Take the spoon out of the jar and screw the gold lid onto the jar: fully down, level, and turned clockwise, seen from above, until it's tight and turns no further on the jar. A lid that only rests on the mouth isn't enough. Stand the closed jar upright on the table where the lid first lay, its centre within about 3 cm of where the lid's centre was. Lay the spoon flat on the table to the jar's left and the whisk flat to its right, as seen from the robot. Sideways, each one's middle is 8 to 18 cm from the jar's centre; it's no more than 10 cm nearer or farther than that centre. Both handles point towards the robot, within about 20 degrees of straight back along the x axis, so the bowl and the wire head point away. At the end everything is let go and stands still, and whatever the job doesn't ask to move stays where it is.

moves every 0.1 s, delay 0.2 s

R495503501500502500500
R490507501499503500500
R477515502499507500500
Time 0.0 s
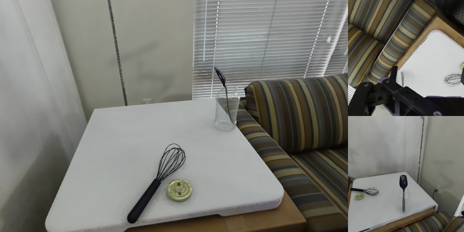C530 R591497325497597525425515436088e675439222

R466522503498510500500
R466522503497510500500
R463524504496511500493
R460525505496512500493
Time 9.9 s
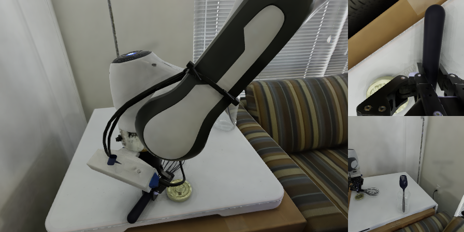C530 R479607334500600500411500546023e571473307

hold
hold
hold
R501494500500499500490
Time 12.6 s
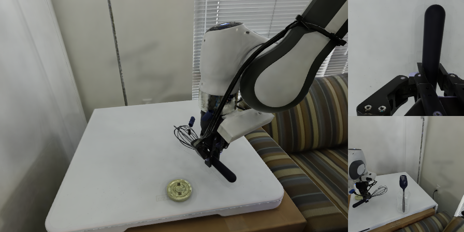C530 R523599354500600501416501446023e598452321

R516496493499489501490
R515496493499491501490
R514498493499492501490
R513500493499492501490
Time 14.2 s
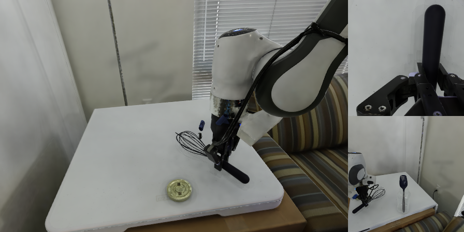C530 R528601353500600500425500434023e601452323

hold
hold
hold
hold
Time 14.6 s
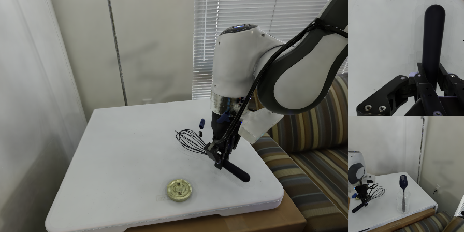C530 R529600352500600500425500433023e601451323

R500503500
R500506500
R500511500
R500515500
R500519501
R499522502
R496520503
R494517504
R492513505502501501522
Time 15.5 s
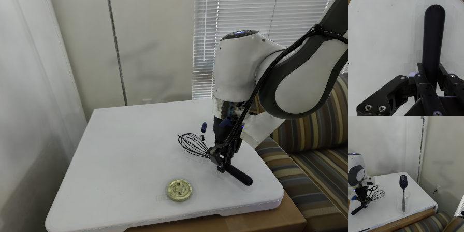C530 R531604351501600499425500434023e601452324

R491510506502501501522
R491508506502501501522
R491508506502501501514
R491508506502501501505
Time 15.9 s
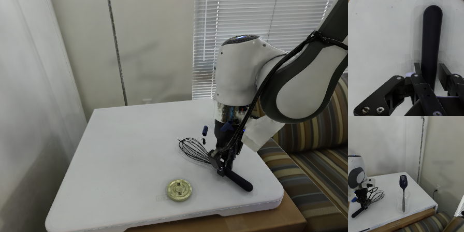C530 R531605351501600499425500433039e600453324

R492508504
R495507503
R497504502
R499501502
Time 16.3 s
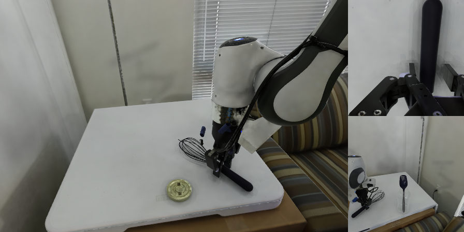C530 R529607352500600500425500434045e599455324

hold
hold
R501498499
R501492499
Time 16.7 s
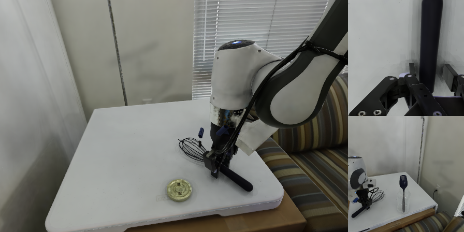C530 R528607353500600500425500434045e598455324

R501486499500499500500
R503470501500496501500
R505455503500494501500
R512438509500489501508
R522428513500486501508
R531423519499483501514
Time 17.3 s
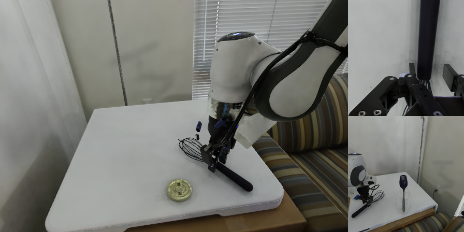C530 R525600356497600503428499431047e602451323

R537424522499481501508
R540427523499479501514
R539430522499478501508
R535436525499478501512
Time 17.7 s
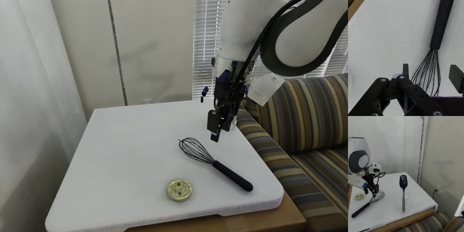C530 R530578367492600504440498420063e613441320

R531441528500479501505
R524453529499481500506
R516463530498484500500
R509470530498485501500
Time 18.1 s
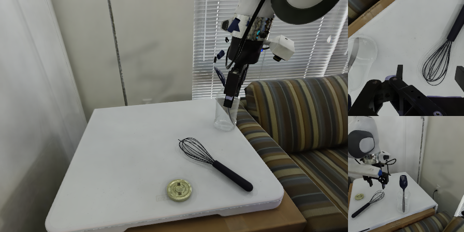C530 R539561380489599505456500410075e623434316

R504480518497489501500
R501482520496490501500
R499484524495489502500
R498482531495488503500
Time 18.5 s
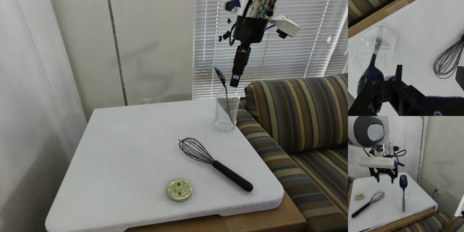C530 R542553390488599507466502406077e627433316

R497486524495491503500
R497486526495490503500
R496487525495490503500
R495486525495489503500
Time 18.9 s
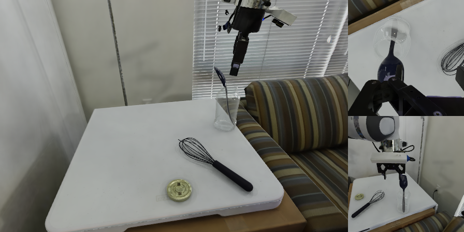C530 R542549400487599506473503404077e627436319

R496487523495490503500
R496491514495492503500
R495494511495493503500
R495495508496492503500
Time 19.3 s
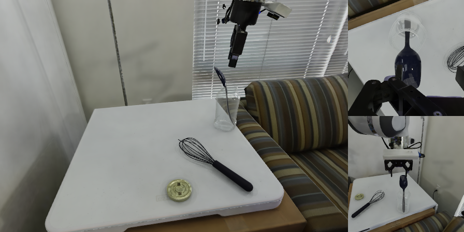C530 R542545409486599505480502402077e628440323

R495495507496492503500
R496495506496493502500
R496495505496493502500
R495494504496493502500
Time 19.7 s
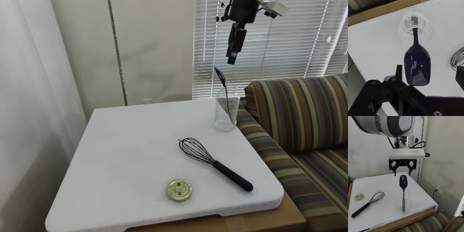C530 R542545413484599504484502401077e628442326

R495495502496494502500
R494497500496493502500
R494499500497492502500
R494499498497493502500
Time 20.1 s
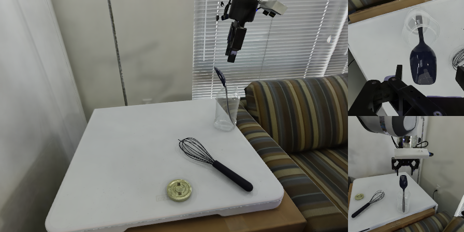C530 R542544416484599504486502401077e628444327

R495498497497494502500
R495497495497495501500
R495496495497496501500
R495496495497496501500
